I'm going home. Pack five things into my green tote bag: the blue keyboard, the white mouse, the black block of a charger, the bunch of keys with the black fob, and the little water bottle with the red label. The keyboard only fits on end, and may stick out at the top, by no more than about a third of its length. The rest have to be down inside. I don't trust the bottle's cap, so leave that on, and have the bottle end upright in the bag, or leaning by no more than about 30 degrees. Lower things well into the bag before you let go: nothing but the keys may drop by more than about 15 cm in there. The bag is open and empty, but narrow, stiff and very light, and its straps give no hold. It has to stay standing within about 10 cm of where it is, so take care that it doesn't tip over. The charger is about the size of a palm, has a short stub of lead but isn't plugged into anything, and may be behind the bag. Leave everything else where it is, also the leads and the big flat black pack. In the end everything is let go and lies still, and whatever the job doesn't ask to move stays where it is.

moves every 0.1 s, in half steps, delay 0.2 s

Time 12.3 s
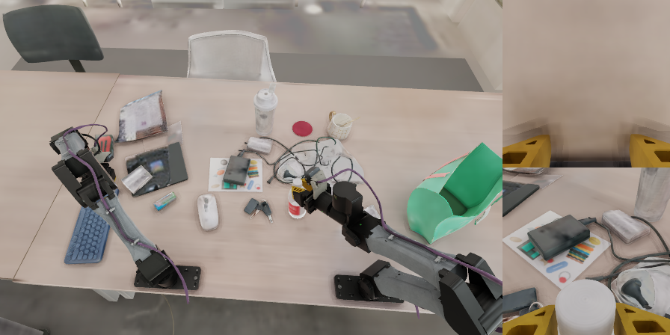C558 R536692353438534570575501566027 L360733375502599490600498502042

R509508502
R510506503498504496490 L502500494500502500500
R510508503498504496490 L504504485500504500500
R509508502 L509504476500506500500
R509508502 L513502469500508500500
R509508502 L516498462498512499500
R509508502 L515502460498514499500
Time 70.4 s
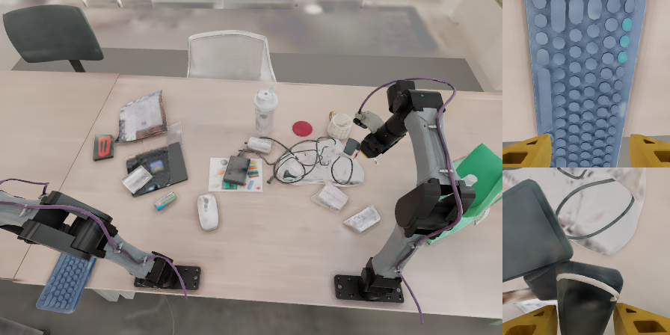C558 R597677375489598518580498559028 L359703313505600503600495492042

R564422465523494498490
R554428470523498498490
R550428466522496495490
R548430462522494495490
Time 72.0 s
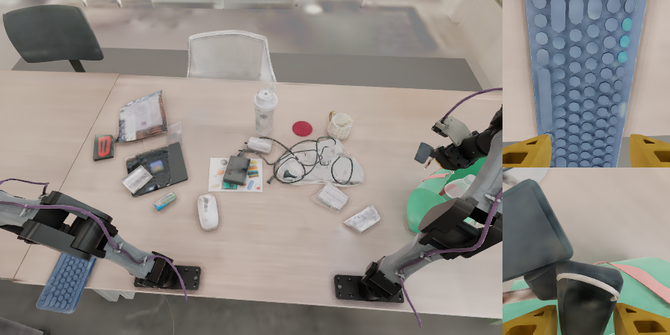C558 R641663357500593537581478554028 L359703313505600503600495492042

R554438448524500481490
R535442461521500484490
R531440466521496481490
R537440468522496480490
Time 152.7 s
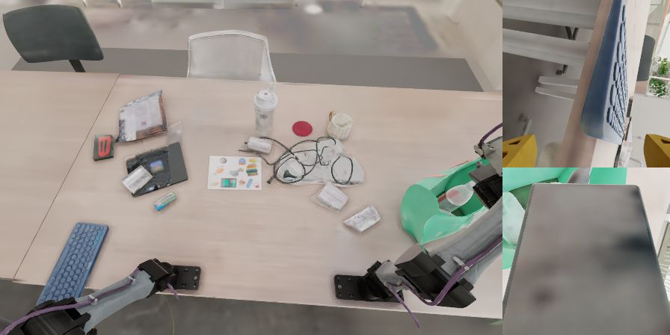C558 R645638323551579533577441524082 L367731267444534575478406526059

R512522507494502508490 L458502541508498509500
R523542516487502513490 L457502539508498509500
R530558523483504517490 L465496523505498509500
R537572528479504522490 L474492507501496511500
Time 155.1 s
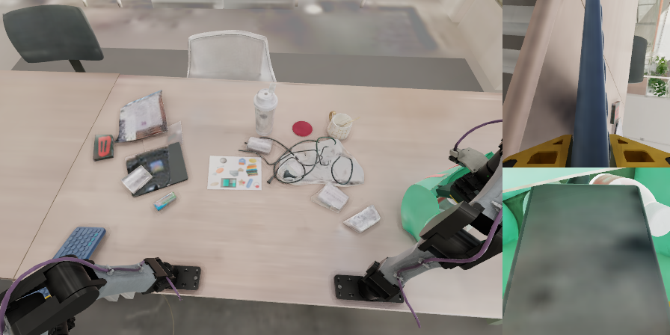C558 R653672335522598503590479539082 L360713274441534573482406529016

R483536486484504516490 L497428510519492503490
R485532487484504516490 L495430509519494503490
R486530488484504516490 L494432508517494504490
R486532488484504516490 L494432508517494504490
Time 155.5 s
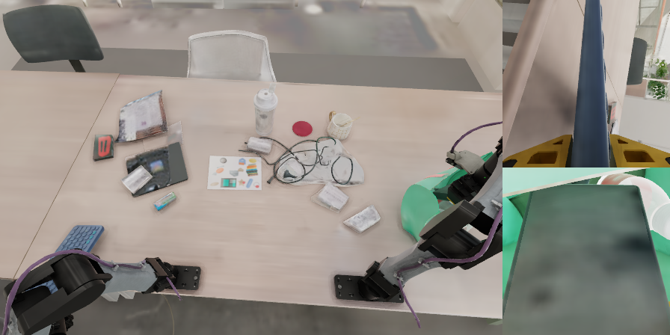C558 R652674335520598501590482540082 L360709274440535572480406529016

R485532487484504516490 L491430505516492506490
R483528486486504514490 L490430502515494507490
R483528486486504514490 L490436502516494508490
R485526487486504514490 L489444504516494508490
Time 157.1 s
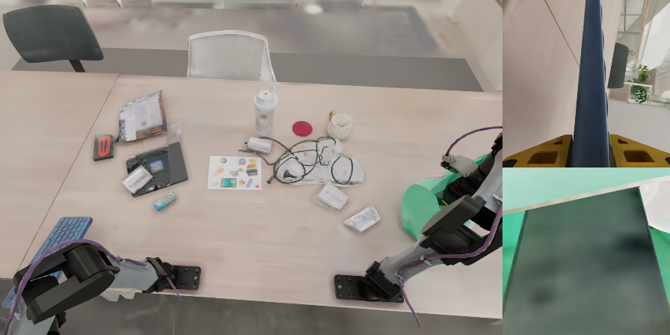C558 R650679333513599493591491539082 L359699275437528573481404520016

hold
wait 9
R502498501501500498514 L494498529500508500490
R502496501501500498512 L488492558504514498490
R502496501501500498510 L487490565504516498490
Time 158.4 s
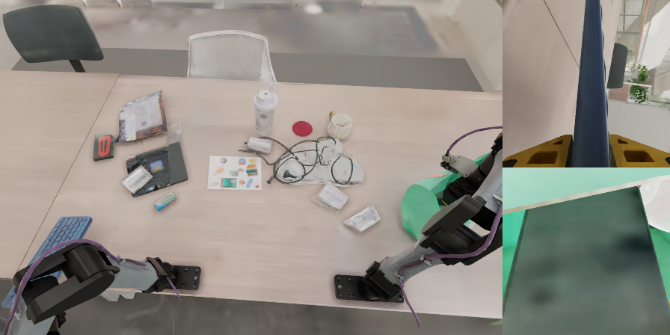C558 R650679333513599493591491539083 L359699275438528573481404520016

L491484573505516497490
L497484576508514496490
L497486566507512498490
L499486572510514498490
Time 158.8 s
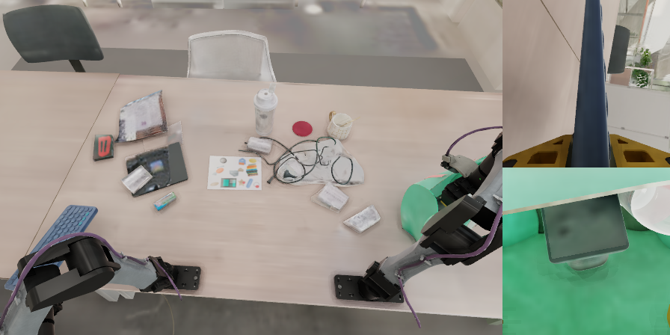C558 R650679333513599493591490539093 L356697287447528580482404522016

L498484574510514498490
L499486564508512499490
R516480506505498491500 L502482569508514499490
R532464511507494482500 L502480572509516502490
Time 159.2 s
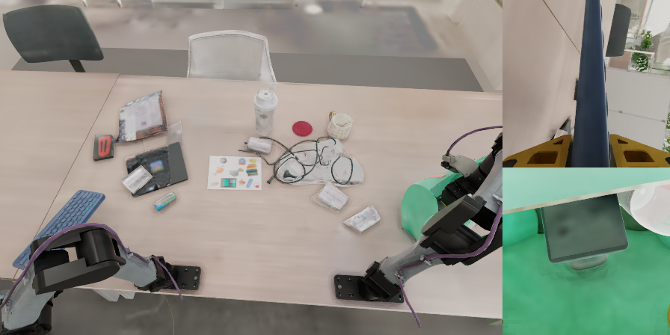C558 R650679333513599494591490539093 L357696300457528586480404521016

R535462511508494481500 L503484565507514504490
R541458513508492478500 L510482569507516504490
R547456516509492476500 L515480570507516504490
R546458517511492478500 L512482560506514505490
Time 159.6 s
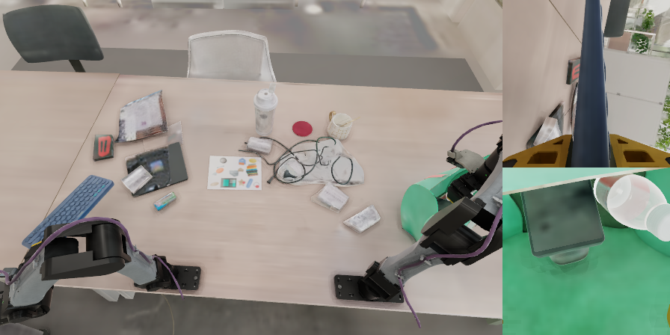C558 R654673335521598498589481541093 L358694311466526590479404520016

R547456519511494478500 L519480565508516506490
R553454518512494476500 L523478566508516506490
R551458517511496478500 L521480559506516508490
R544456519517500480500 L527476562508516509490
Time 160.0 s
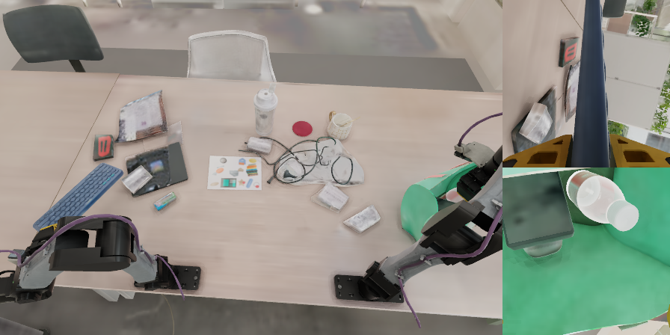C558 R658664338532595505585469543093 L362693322475525594478404519016

R539456522520502483500 L530474561507518511490
R535462521518504484500 L529478553507514511490
R519468524523508491500 L535474555505516512490
R504472524527512499500 L538476555505516512490
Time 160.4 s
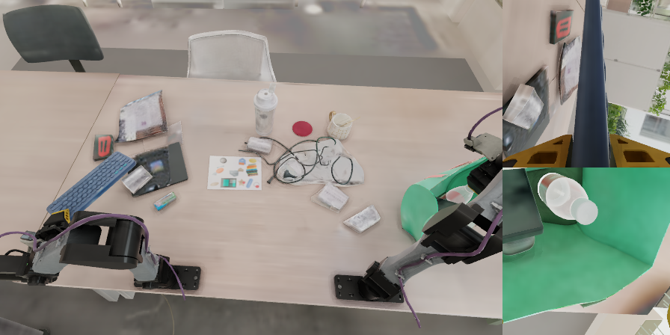C558 R661656339540591512581459541093 L368690333486522597479404519016

R498476524527514502500 L533478548505514512490
R479480525534518510500 L538476548505516512490
R459490523536522520500 L544476547507514514490
R458492519533520520500 L538476542506512515490
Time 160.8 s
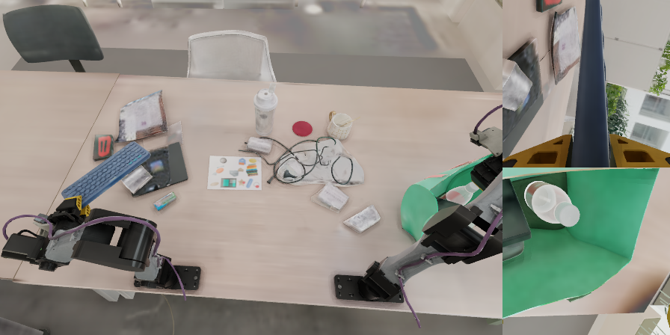C558 R661654341541590516583456534093 L375688341496520598479404519016

R442492516533520525500 L545476543506514515490
R430494515532522530500 L545472543504514517490
R433498512528520529500 L537476536504510517490
R427500512528520532496 L544476537504510517490
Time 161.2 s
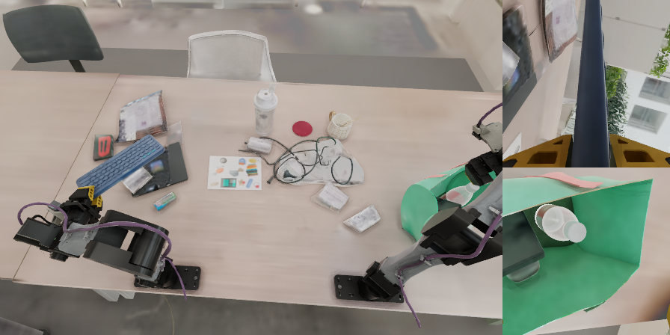C558 R656652343536590523589459520093 L385685348508518598480404519016

R424502512531522534500 L544478537504508517490
R432502513528520532500 L537480534504506517490
R427498512530520533500 L539480535505504519490
R425498515530522536500 L537478536505502519490
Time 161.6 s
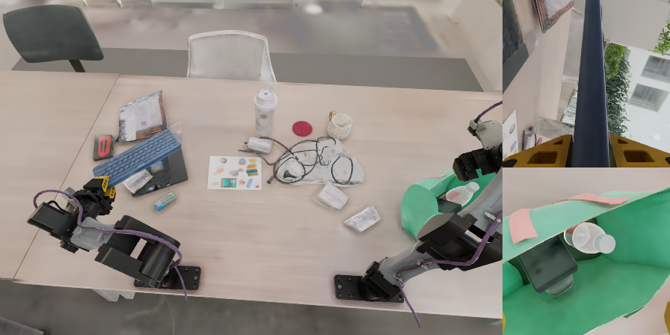C558 R648653344527592529595470507089 L397682354521516597482404520016

R432500513526518532500 L530482533505500519490
R430498515527520533495 L533476533505500519490
R426500514527522536495 L536476532506498521490
R433500514526520535500 L527478530506496521490
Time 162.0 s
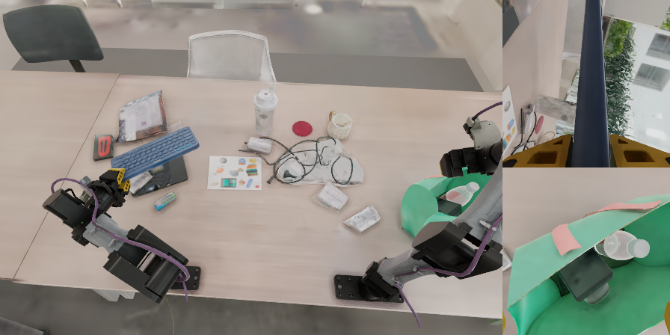C558 R638653344517592536598483495086 L409679359532516593484404522016

R432494519529520534500 L532476530509496521490
R431492523531522534500 L533476535510494519490
R438492524530518530500 L526478535510492519490
R437490525531520531500 L529472534512492520490
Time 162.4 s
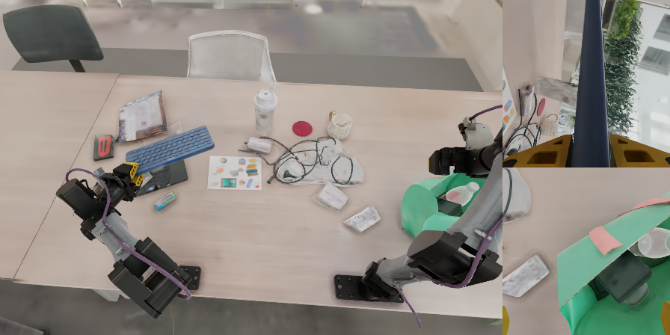C558 R629654344509591540599497485085 L419678362541517590486404524016

R437488525534522534500 L530466536515490520490
R444490526531518531500 L521466534516488521490
R441486526533520533493 L526460535519488518490
R439484530533520535493 L529458537520488520490
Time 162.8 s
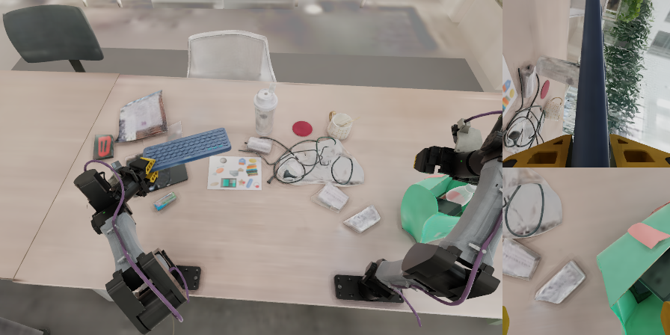C558 R620655344501588547596512476085 L432676364550518585488405528016

R444488526528518532500 L520458538521486518490
R444484526531518531500 L526450537524486518490
R442482529534520534500 L528442542527484517490
R448484527531518531500 L521438544530482517490
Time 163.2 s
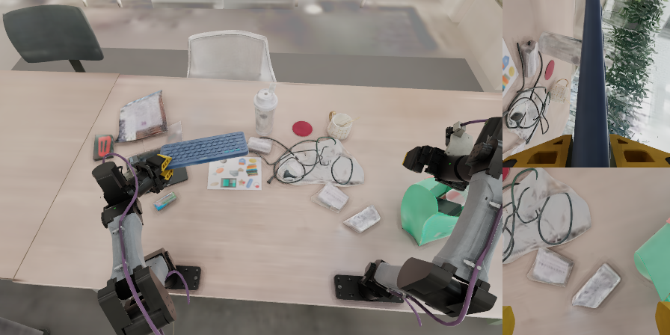C558 R611654345495584555591526468079 L442677365557521579491406532016

R447480526531518534500 L527430543534484515490
R446480528532518537500 L527420546537484515490
R450484526529516534500 L518414547538482514490
R448480524530516536494 L526404550542484512490
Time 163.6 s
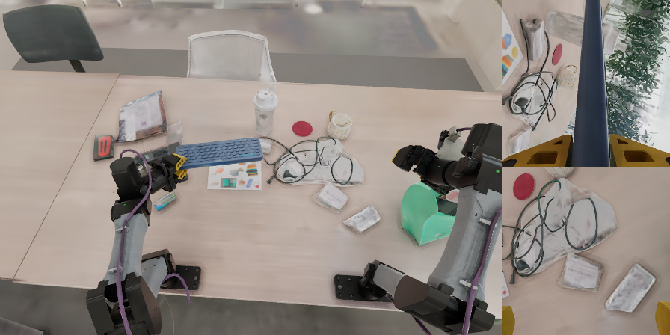C558 R603655345489578562583541463079 L454678365563526574495407536016

R447478526533518538494 L529398556543482508490
R453480525531516534500 L523400556543480508490
R453476525533516535500 L529396558544482503490
R453472528534520537500 L532388561547480503490
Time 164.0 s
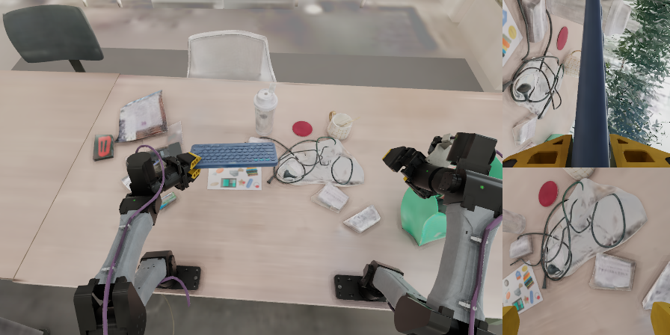C558 R595656345484571569573556460073 L466677365569528567501407538016

R460474526531518531500 L527386562548480501490
R465472523531520534500 L535382561549480497490
R472468524532522537500 L540378562552480494490
R476472522530518533500 L533378564550478493490
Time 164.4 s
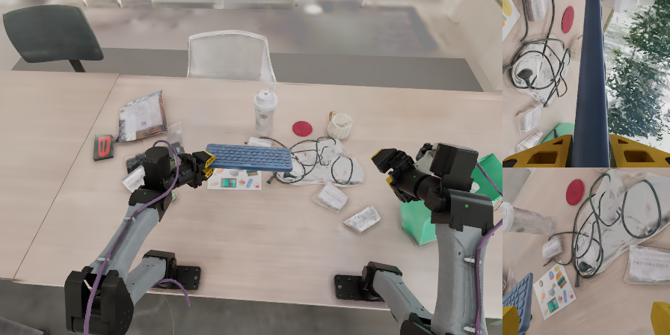C558 R587655346478561576561569462073 L475677366572531562506408539016

R474470522531518534500 L540372562553480490490
R485470524526516525500 L514370564554476488490
R479470522528516529500 L528366563554478485490
R489468522525514521500 L513368563555474484490
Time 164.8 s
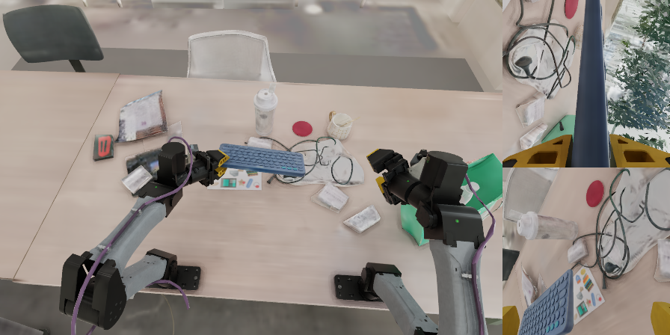C558 R581656346474553581548580463073 L486676366575534557511409539016

R489474519525512521500 L515368563554476482490
R486470520529518524500 L528364563554478480490
R489474519526514519500 L520364564554476480490
R495472519523512516500 L508364562555474478490
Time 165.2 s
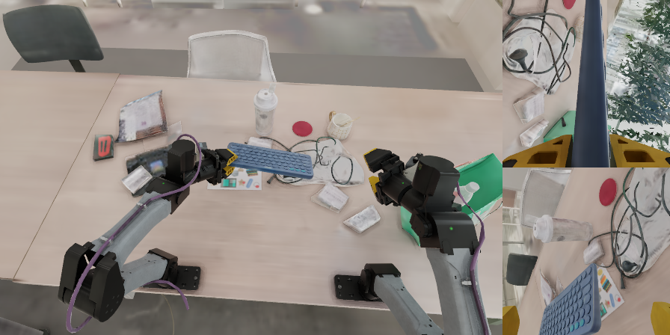C558 R578655346474547585539585464073 L491676366576535555514409539016

R509466521521512510500 L491368560555472478490
R507470516519508508500 L484368562555470478490
R506476515516506506500 L486370561553472477490
R490476515524510515500 L514362561553476477490
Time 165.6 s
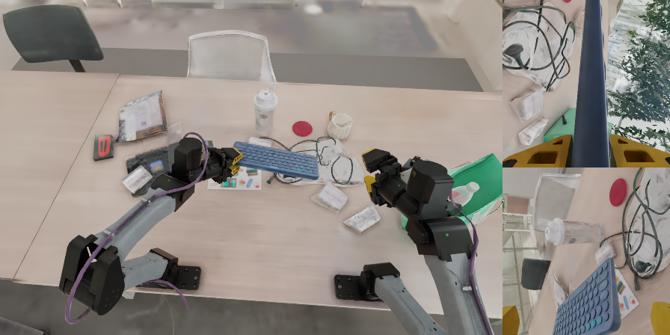C558 R577654346475543587534588466073 L494675366576535554515409538016

R488478514523508514500 L516366558553478477490
R487478510521508515500 L523376551549482479490
R489466509525512523500 L537390544545486480490
R481468507525512529500 L548396545542488481490
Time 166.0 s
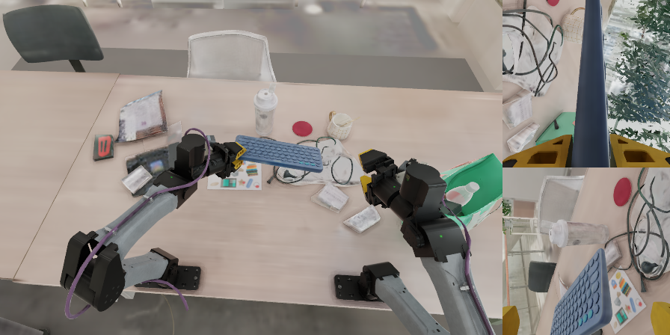C558 R576656347476539589529590469073 L498670369577530557512407533016

R481472505523510532500 L555396543541490479490
R492468506521510525500 L532396543542486478490
R496466507519512524500 L522392542543482476490
R493468505519510521500 L521390544542482475490
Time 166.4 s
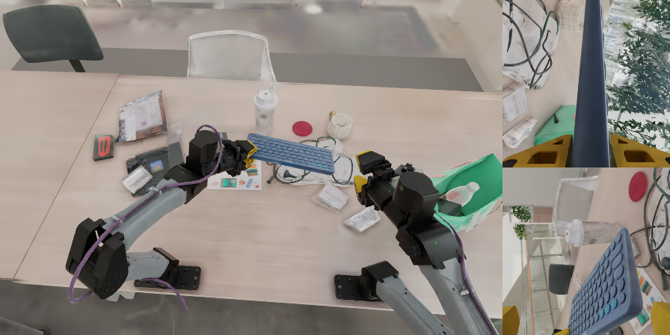C558 R572655347475530592517595474073 L507670368579532552516407533016

R489476504517506520500 L524390543542482475490
R495476503516506518500 L522392542542484475490
R497474503516506516500 L517394543540482474490
R495474503516504516500 L514396543540482474490
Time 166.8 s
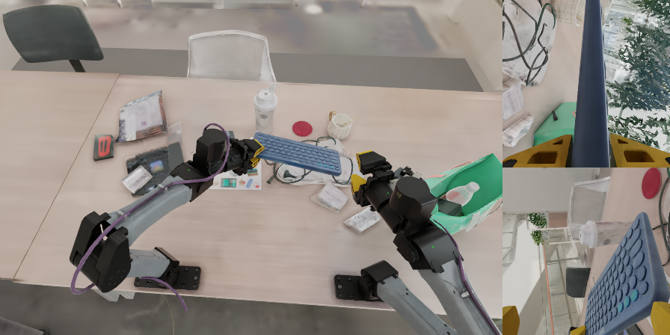C558 R571654347476524594509597477073 L511669368580531551516407532016

R493476502514504514500 L514396543540482474490
R494478500514504514500 L514394543540482474490
R494478500513504513500 L515394541542482472490
R497480500512502510500 L509394542542482472490
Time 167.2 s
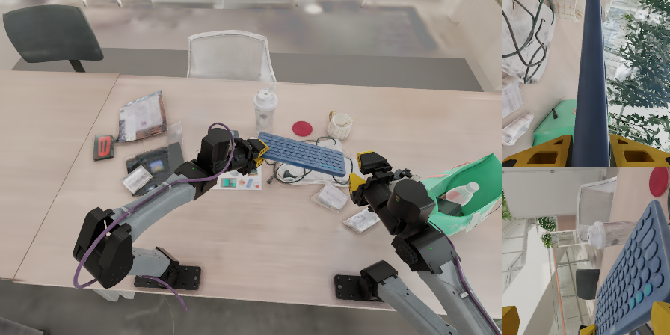C558 R570653347477521595504598480073 L514669368581532550517407532016

R499480502512502507500 L502396541540480474490
R499480502510500506500 L498396543539480472490
R499482502509500505500 L497394544539480472490
R496482502509500505500 L498396543539480472490
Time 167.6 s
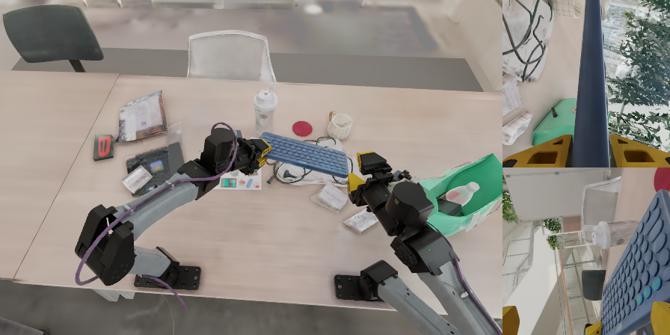C558 R570653347478519596501598481073 L515668368581531550517407531016

R497484500507500504500 L497398541539480472490
R497490500506500502500 L498402540537482474490
R500494500 L497408534536484476490
L500416528532488477490
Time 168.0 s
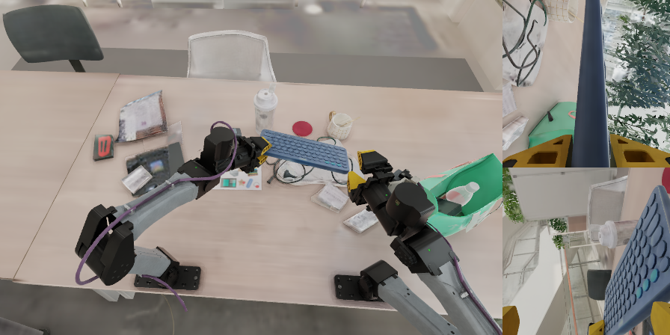C558 R570651347477515596499599484073 L515666370580528553515405529016

L502426520528492479490
L503438513524496481490
L504446508521498484490
L505454504517500486490
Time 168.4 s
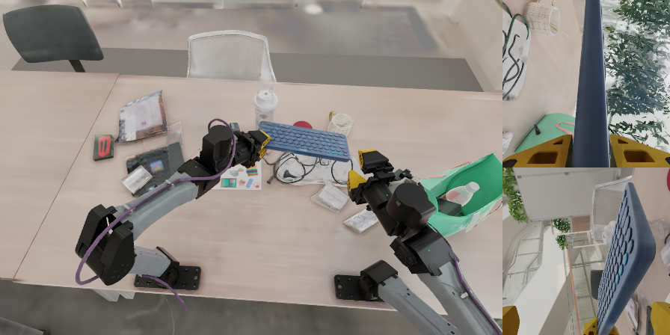C558 R570650347477514596499599485073 L514661373578522559510403523016

L503464503513500490490
L503476500509502492490
L503484500507502495490
L501490498
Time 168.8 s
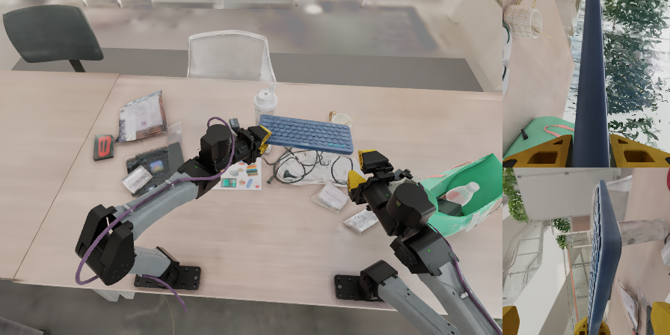C558 R570650347477514596499599485073 L515657374578515560505402517016

hold
hold
L501506498
L500506497
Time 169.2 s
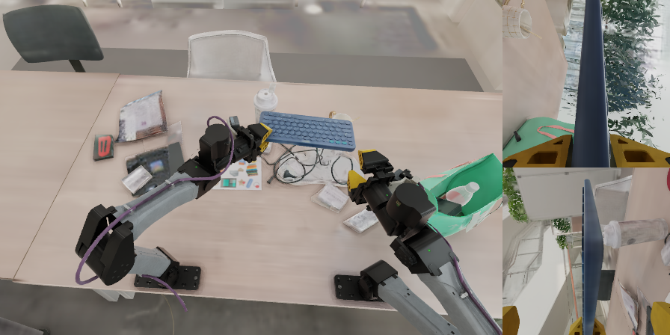C558 R570650347477514596499599485073 L515655374579512561503401515016

L500506497
L501506498
L501506498
L500506500
L500506500
L500504500
L499506502
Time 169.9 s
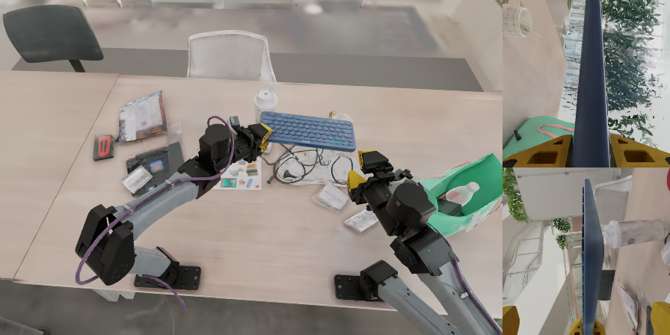C558 R570650347477514596499599485073 L515655374579512560503401515016

L499506502
R495510525503500503500 L499504502
R490516549505500504500 L499504502
R485520571507500504493 L499504502
R482508574510498506493 L500504500
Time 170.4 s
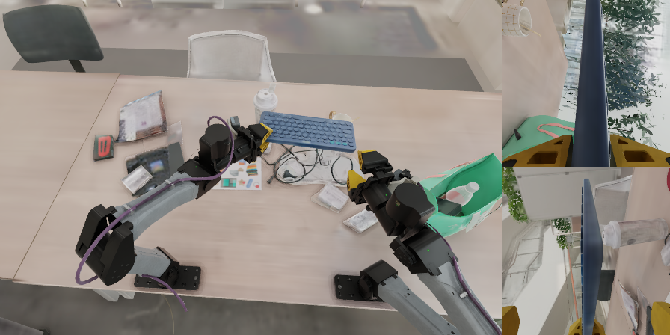C558 R569654350479515597499599484071 L515655374579512560503401515016

R485488552515496507500 L500504500
R487472541516494508491 L500504500
R489466535515494507491 L499504502
R490472536513496506495
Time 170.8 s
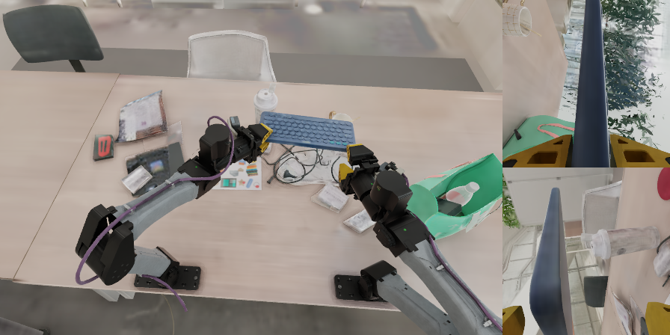C558 R567658359479516596499599483062 L515655374579512560503401515016

R490476531510496503500
R491474526510496503493
R494468523512496505493
R496466523512496505500
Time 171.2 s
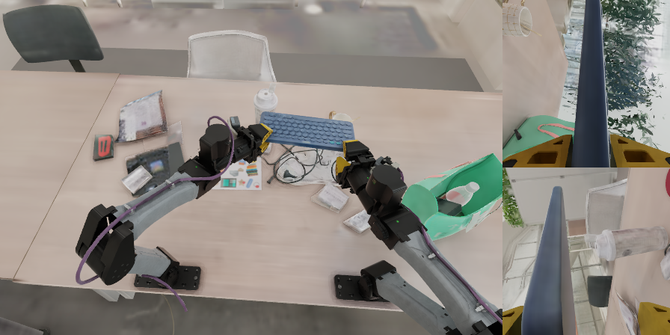C558 R566660363479516596498599483055 L515655374579512560503401515016

R495468525510496503500
R495466525510496503500
R495464519510496503480
R497462513510496503480
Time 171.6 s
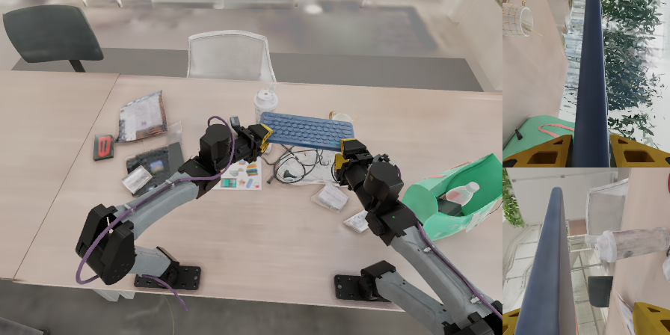C558 R565660366479515596498599484051 L515655374579512560504401515016

R498464509510496503460 L498494499
R498468509507496504468 L498492499
R496478507504496501486 L500488500
R496478507504496501485 L500488500
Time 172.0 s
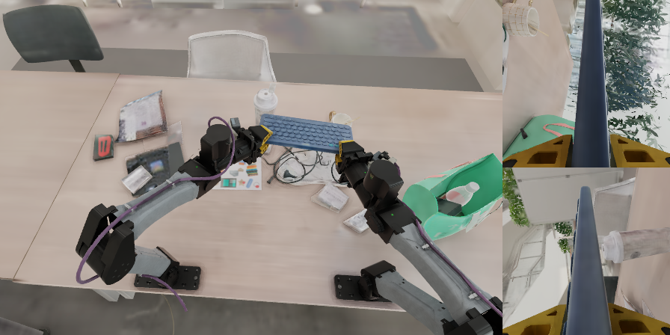C558 R565658367479513597497599486016 L515657374579515559506402517016

R498478506504496501485 L501488498
R497480503 L500488497
R499484502 L500492497
R498488499 L500496497
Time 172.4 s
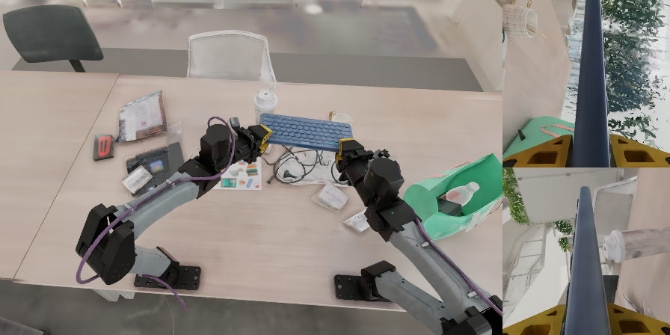C558 R565657368478512597497599487016 L515656374579513560504401516016

R498492499 L500498497
R498494499
R498494499
R498494499 L501500496
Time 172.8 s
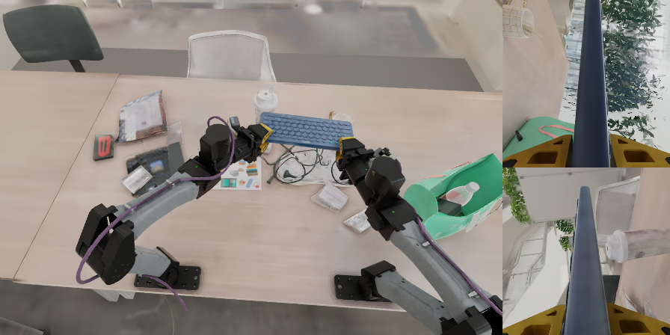C558 R565656368477511597498599488016 L515656374579512560504401515016

R498496499
R498496499
R498496499
R498496499
R498496499
R498496499
R498496499
R498496499
R498496499
R498496499
R498496499
R498496499
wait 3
L498500499500500500540
L500502500499500502540
R501496498 L499510502497498503540
R506488502508504494490 L501538508489496509516
R507486501509504492490 L498544509487496513510
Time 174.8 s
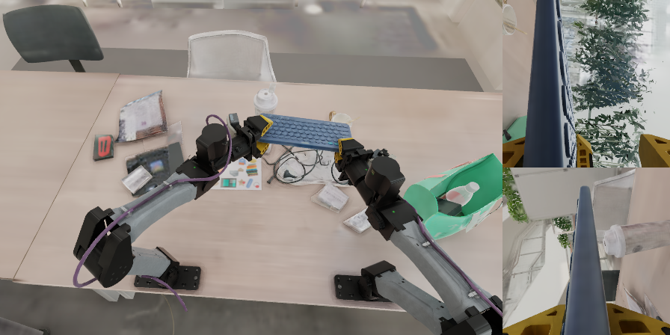C558 R564657367475514596494599484016 L515649373580505559499400510059

R509484502511504493490 L493546505487496513500
R509482502509504495490 L469542487487496513500
R506484502509504495490 L446538468487496513500
R504486501507504498490 L440536460487498513500
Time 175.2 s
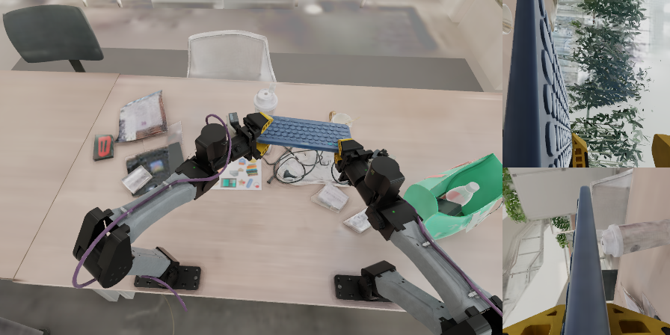C558 R564658367475514596496599484016 L515649373580505559499400510069

R506486502506504500490 L431534458488496511500
R509492502503506500490 L428540461487496513500
R507500501 L436548465484496513500
R525486498495508491490 L434552463483496514500
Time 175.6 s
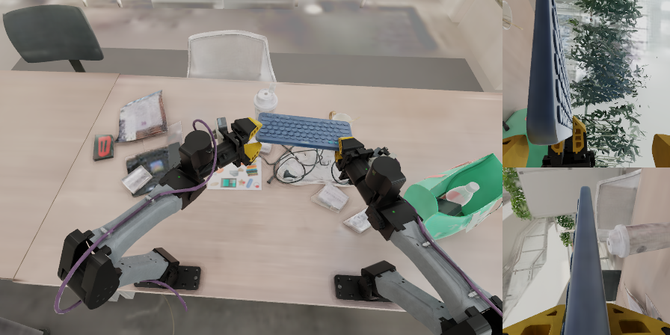C558 R564656368476511596497599488016 L505646364581502559497400507069

R542470496490512484490 L436566462477498518500
R546460494488512480490 L443580468475498521500
R560444490489514475490 L464580483473498519500
R567446486485516472490 L488582498473500519500
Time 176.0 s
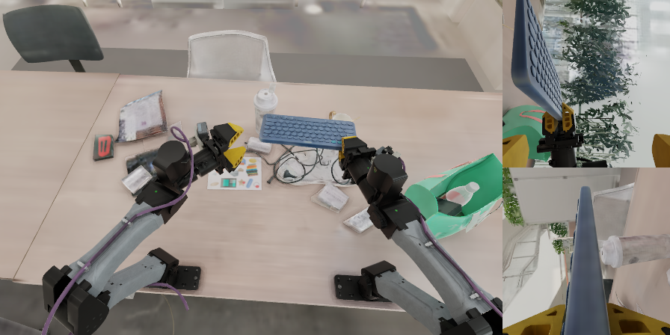C558 R569653368482516597504599485016 L493641357580498560495400504069

R557464485482512475490 L499588510473498519500
R557472482479512472490 L500586516473496519500
R559480482473512470490 L499582517476496519500
R551490486473510473490 L497578516477496518500
